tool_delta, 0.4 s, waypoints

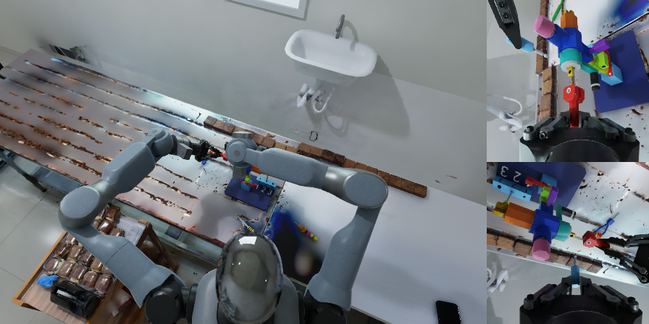R -14 927 709, -8 75 66, -100 -8 -3, 12. L -82 1035 744, 70 65 30, -35 68 -65, 14. Camera 1229, 1 83 56, 100 -2 0

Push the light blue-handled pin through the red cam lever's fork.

R509499517500500496488 L505499505500501498486
